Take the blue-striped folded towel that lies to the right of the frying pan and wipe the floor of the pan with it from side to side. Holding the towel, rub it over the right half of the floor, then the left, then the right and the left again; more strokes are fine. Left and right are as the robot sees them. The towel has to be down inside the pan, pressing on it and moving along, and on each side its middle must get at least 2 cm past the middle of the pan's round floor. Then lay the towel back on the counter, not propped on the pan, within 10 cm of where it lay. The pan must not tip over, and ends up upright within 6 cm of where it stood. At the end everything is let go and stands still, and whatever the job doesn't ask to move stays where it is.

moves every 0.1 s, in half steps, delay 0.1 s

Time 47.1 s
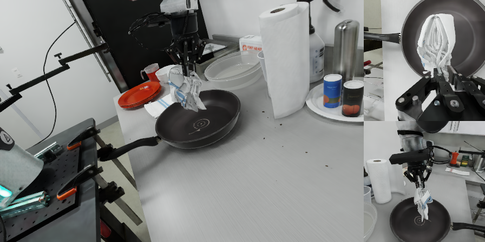C531 R488557403479597489583524551014e423423356

R482442391495494503490
R487448384496494503490
R490456380496494503490
R490460378497494505490
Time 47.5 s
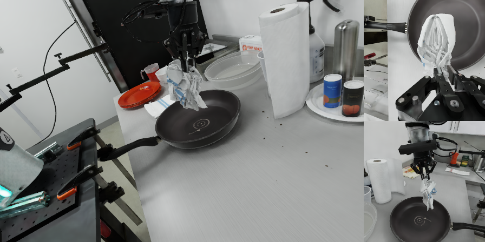C531 R490552391480597488583524551014e419418352

R490466380497494505490
R489470384497494505490
R490474386496494503490
R488476388496494503490
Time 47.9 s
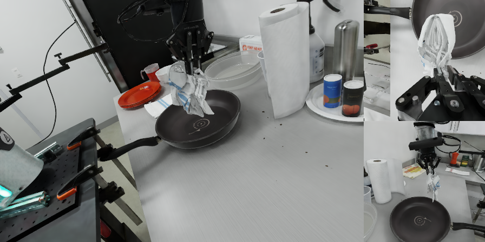C531 R493550379479597488583524551013e417417348

R490478388496494503490
R490482388496494503490
R492488387496494503490
R492492387496492501490
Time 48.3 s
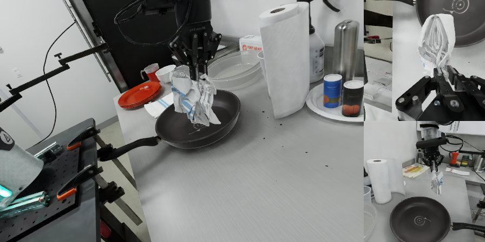C531 R496550366478597488583525551013e417416344

R494502389496492501490
R496510389496492501490
R499526392496492501490
R500542396496492501490
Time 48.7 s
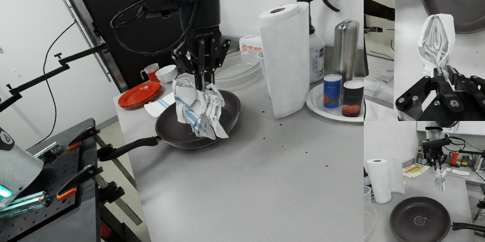C531 R498551353478597489583525550013e418417341

R498538417496492501490
R500550427496490501490
R503558434496490501490
R509568431496490501490
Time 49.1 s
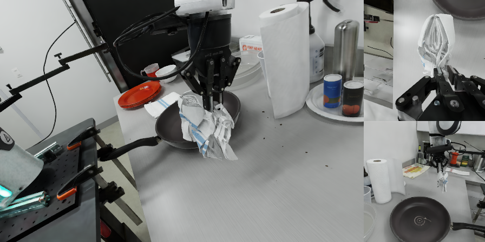C531 R499559343478597489583525550013e422420338

R507552442496492501490
R521556453496492501490
R534558467496492501490
R546566473496492501490
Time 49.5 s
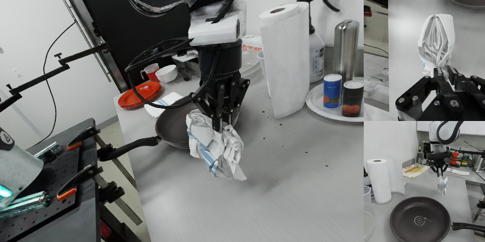C531 R501570339478597489583525550013e428427336

R538552474496492501490
R544550487496492501490
R553546500494492501490
R563546510494492501490
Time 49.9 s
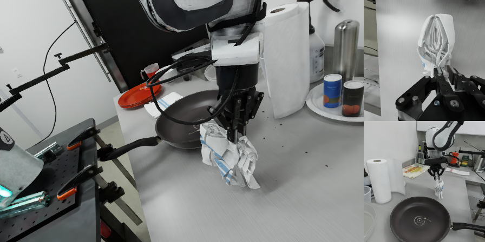C531 R506578339478597489583524551013e434434336

R552536506494492501490
R550542504493494504490
R550548504493496504490
R552552504491496504490
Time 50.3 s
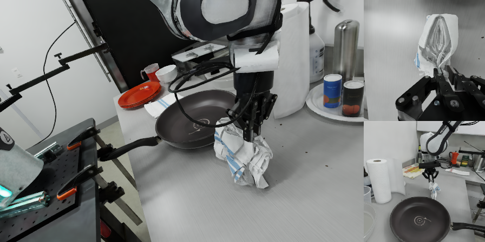C531 R516586345480597490582522553013e440444338

R545544499491496504490
R536544495491496504490
R530538488491496504490
R525534481491498504490
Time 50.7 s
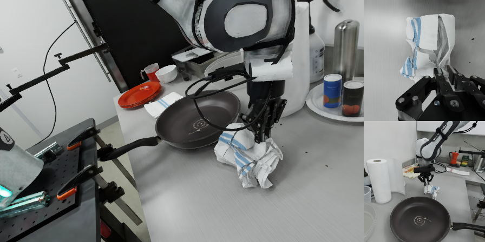C531 R521595350479597490582523553013e445454340

R520528478491498504490
R516522476493496504490
R507514474493496504490
R502510471491496504490
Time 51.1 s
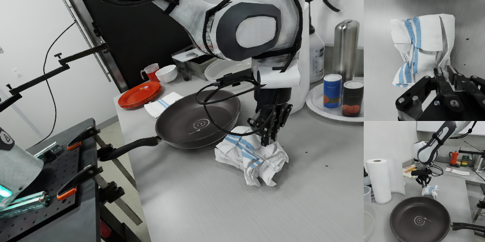C531 R525600351480597490582522552013e446460341

R500508471491496504490
R498510472491496504490
R498512472493496504490
R498512472493496504490
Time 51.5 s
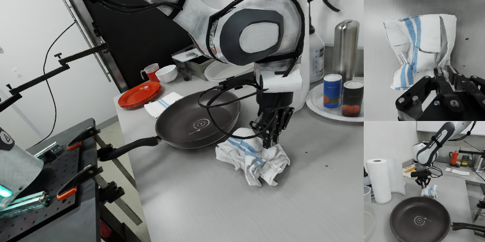C531 R525602351480597490582523552013e447463342

R496508470493496504490
R497504472493496504490
R497502472493496504490
R495500473493496504490
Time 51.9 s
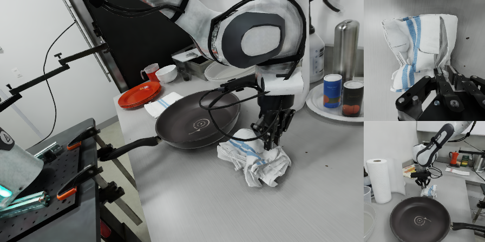C531 R525603351479597490582523552013e447464342

R495500474493496504490
R495500474493496504490
R495500476493496504490
R494500479495496503490
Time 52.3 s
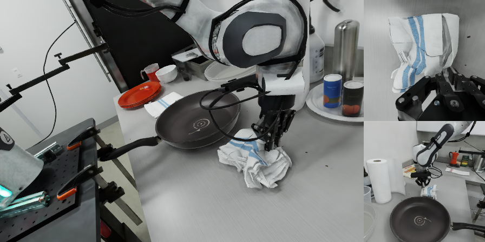C531 R525603350479597488582524552013e447464342

R495500483
R495500487
R496500493
R497500496
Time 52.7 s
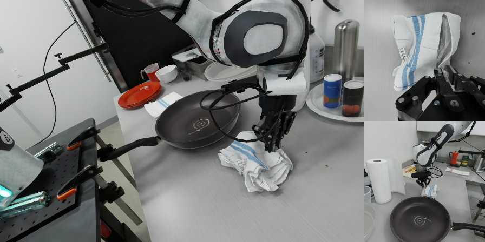C531 R525603348478597486581526552013e447465342

hold
hold
R498500500500498500517
R498500500500498500517
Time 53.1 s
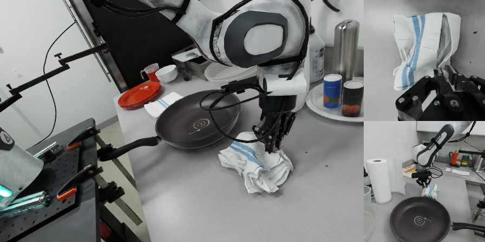C531 R525603348478596486581526552013e447465342

R498500500500500500517
R498500502502500500509
R501496506
R504492509
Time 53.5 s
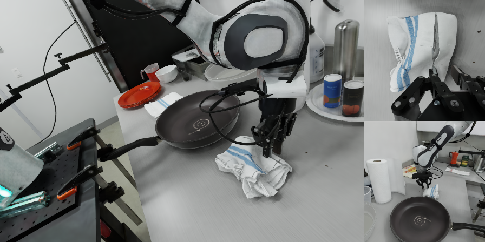C531 R524604347477596485581527553030e448465342

R504492509
R504492507
R504492507
R504492507
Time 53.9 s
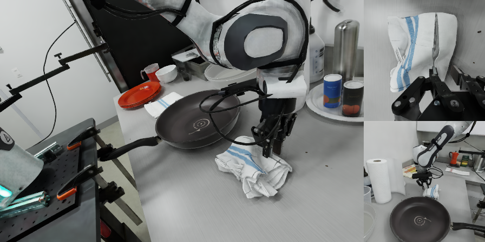C531 R524604347477596485580527553030e448465342

R504494507
R503494505
R505476505
R507456507
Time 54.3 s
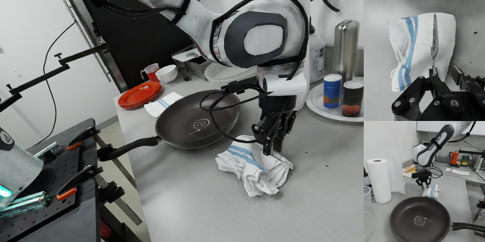C531 R525603348478597486581526553030e447464342

R510418508
R508388509
R497366505
R484356501
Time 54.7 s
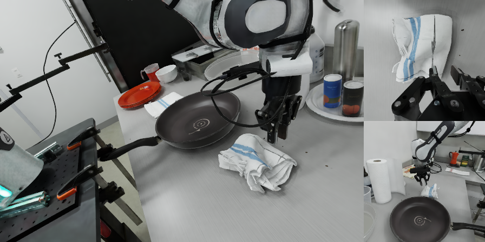C531 R530590349481597486581524553030e445458342

R473374497499502506540
R468392494499500506540
R466436494501500506540
R469470496501500506540
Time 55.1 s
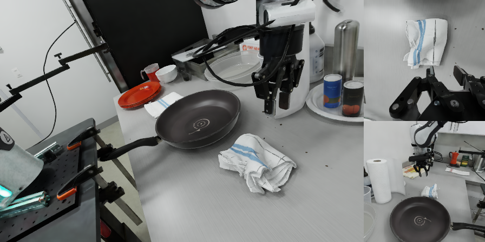C531 R531573350481597485581524553045e442448342

R471494496501502506535
R475504497501502506526
R479504498501502506518
R484502499501502506509
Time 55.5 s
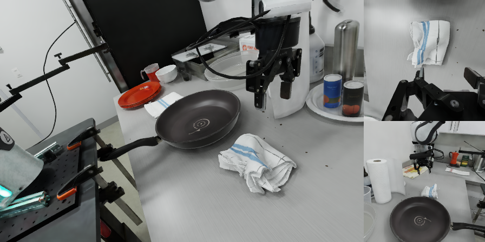C531 R529571349480597485581525553079e441445342

R487498498
R491498498
R496496499
hold
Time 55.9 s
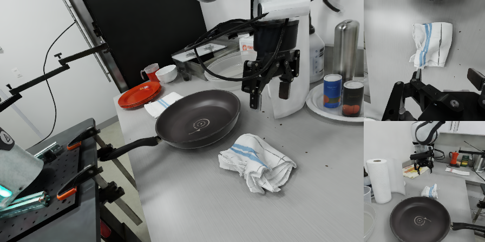C531 R527571349478597486581526553084e441445341

hold
hold
hold
hold
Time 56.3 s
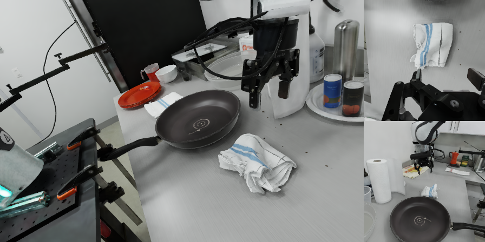C531 R527570349478596486581526553084e441444341

hold
hold
hold
hold
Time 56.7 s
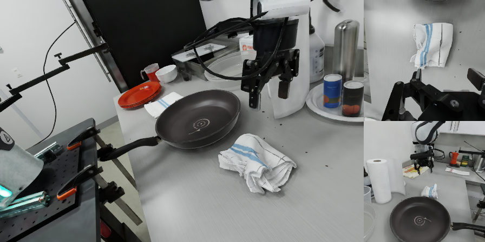C531 R527571349478596486581526553084e441444341

hold
hold
hold
hold
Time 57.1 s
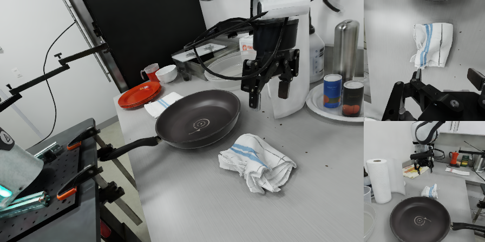C531 R527571349478596486581526553084e441444341

hold
hold
hold
hold
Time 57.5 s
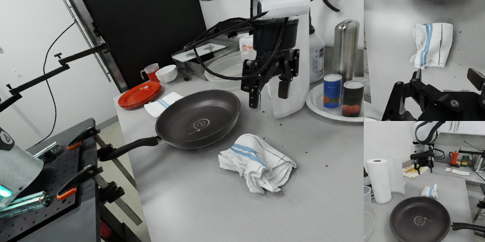C531 R527571349478596486581526553084e441444341

done
